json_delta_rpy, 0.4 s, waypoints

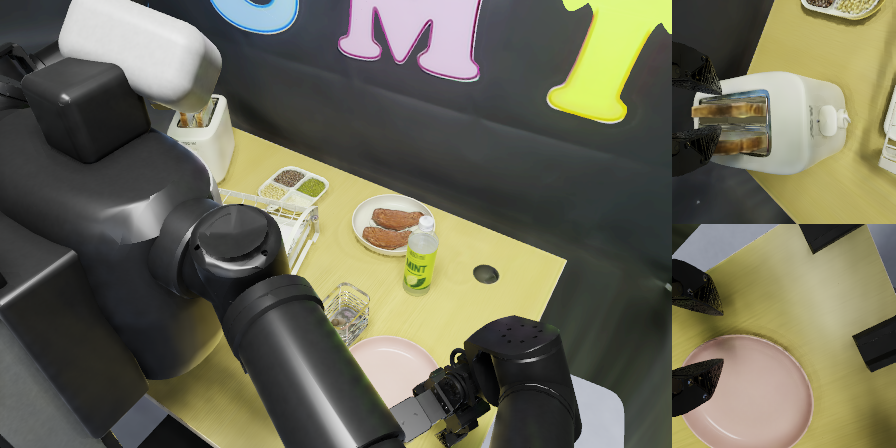R 181 -405 88, 10 22 -97, 44 87 24, 45. L 555 473 227, 40 23 -89, -48 88 0, 32. Camera -232 -490 924, 60 40 -69, 55 -84 0

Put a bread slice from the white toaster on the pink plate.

{"right": {"position": {"x": -0.2, "y": -0.3, "z": -0.1}, "grip": 0.50}, "left": {"position": {"x": 36.7, "y": 20.4, "z": -46.5}, "rotation": {"roll": -0.3, "pitch": -0.4, "yaw": 1.7}, "grip": 0.36}}
